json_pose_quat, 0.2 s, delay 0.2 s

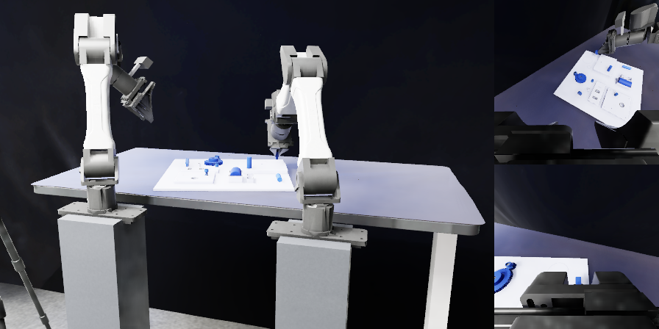R 555 -53 48, 84 27 -47, 30 -95 -1, 9. L 388 333 171, 52 -55 -65, -71 -70 2, 74. Camera -881 -338 343, 94 25 -22, 26 -97 0
{"right": {"position": [0.555, -0.053, 0.048], "rotation": [0.082, -0.848, -0.130, -0.508], "gripper": 0.009}, "left": {"position": [0.388, 0.333, 0.171], "rotation": [0.169, 0.840, -0.348, 0.381], "gripper": 0.074}}

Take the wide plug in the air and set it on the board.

{"right": {"position": [0.556, -0.056, 0.047], "rotation": [0.079, -0.848, -0.127, -0.508], "gripper": 0.000}}
